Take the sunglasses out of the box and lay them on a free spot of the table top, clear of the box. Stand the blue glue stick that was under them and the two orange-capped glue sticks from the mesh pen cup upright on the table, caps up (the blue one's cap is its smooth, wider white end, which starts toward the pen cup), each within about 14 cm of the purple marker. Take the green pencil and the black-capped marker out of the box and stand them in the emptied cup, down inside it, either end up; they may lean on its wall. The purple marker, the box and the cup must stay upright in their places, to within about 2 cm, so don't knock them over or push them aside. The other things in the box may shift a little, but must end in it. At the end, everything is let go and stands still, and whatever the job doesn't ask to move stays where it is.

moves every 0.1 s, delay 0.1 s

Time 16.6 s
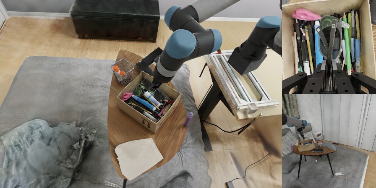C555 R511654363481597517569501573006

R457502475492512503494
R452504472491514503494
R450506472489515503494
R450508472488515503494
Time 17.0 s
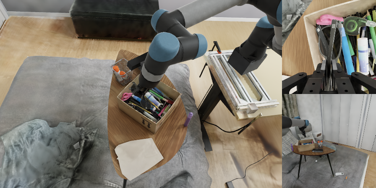C555 R496653353478597509578512561006

R452510474488515502494
R456511476488515502494
R462512480489514502494
R469512484490513501494
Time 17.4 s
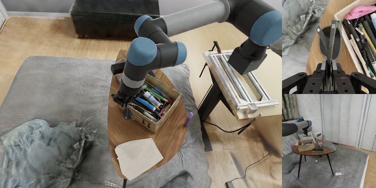C555 R479656343476597499587522543006

R476512488492511500494
R483510492494508500494
R490509496497505500494
R495506499
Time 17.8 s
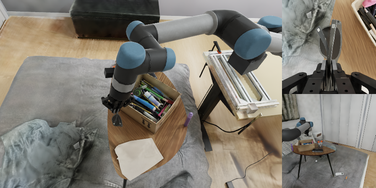C555 R471658339474596492592527529006

R498504501
R499504501
R499504502
R499502501
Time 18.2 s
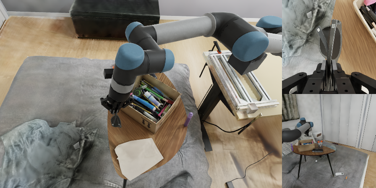C555 R470659338474596492592527528006

R499502501
hold
hold
hold
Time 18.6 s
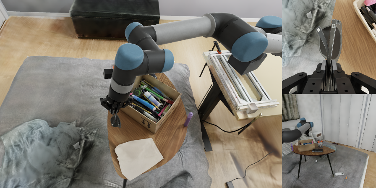C555 R470659339474596492592527528006

hold
R500506500
R500512500
R500516501
R500513500
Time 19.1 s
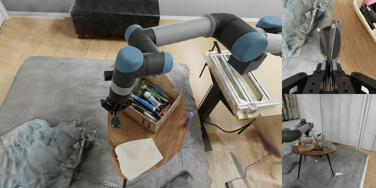C555 R470663339474596492592527528006

R500511500
R500511500
R501512500
R501511500
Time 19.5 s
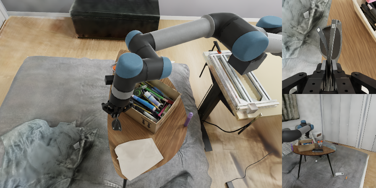C555 R470669339475596493592527528006

R500510500
R500510500
R500511500
R501514500
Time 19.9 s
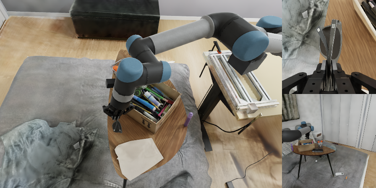C555 R470674339474596492592527528006

R500513500
R500515500
R501516500
R501517500
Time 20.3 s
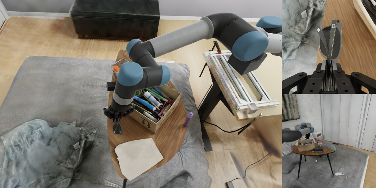C555 R470679339474596492592527528006

R501517500
R500517500
R501518500
R501518500
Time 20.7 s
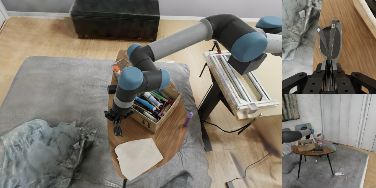C555 R470684339474596492592527528006

R501515500
R501513500
R501511500
R501510500
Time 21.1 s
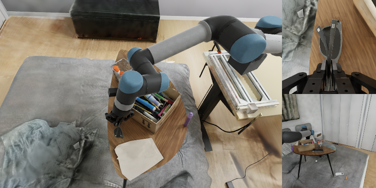C555 R470688339474596492592527528006

R501507500
R501504500
R502503500500500500524
R502503500500500500524
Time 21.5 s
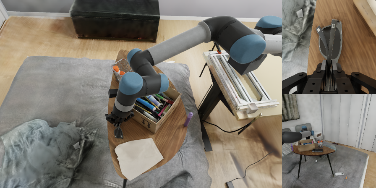C555 R470690339474596492592527528006

R501502500500500500524
R500497500500500500514
R500498500
hold
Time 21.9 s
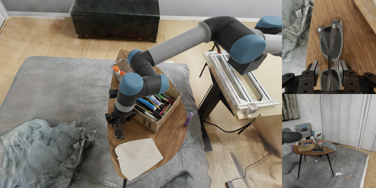C555 R470691339474596492592527528030

R500493500
R500488500
R500483500
R499481499
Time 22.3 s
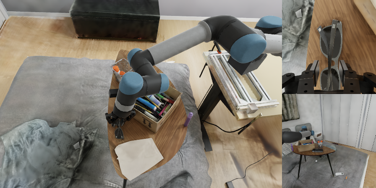C555 R470689339474596493592527528030

R499479500
R499479500
R500479501
R500479502
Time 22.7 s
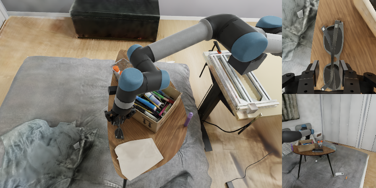C555 R471684339475596493592526528030

R501479503
R502480505
R503481505
R503482506
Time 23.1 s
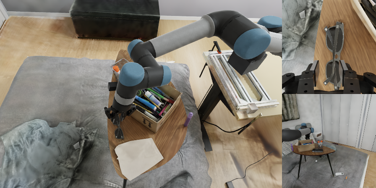C555 R471678340474596492592527528030

R503482505
R503483506
R503483506
R503483506
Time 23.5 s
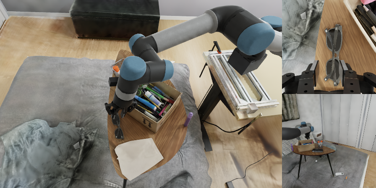C555 R472673341474596493592527528030

R503483505
R503483505
R504483506
R504482506
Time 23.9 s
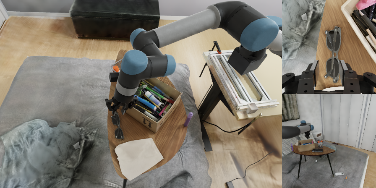C555 R474668343474596493592527528030

R504482506
R503483505
R503484505
R503483505
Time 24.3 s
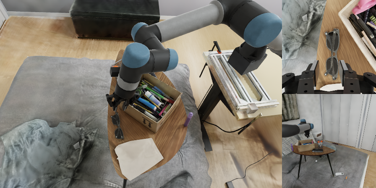C555 R475663345474596493592527528030

R504483506
R504483506
R502489504
R501494502
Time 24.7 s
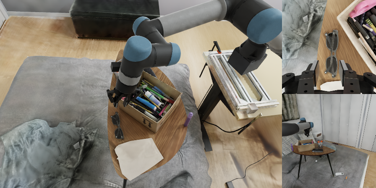C555 R476658346474596493592527528030

R500497501
R500498501
R500497501
R499497500
R500498500
hold
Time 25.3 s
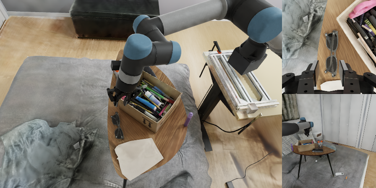C555 R476657347474596492592527528030

hold
hold
hold
R501502504500498498500
R507508515500494493500
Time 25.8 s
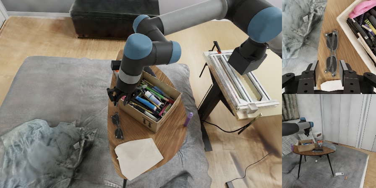C555 R476657347474596492592527528030

R517515530500488486500
R527520543498482480500
R536519550495479476500
R541515552491479475500
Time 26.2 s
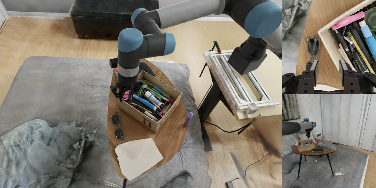C555 R483663358494599488590511543030

R543508548488481476500
R540503541486484479500
R533498531487488484500
R522497519491493490500
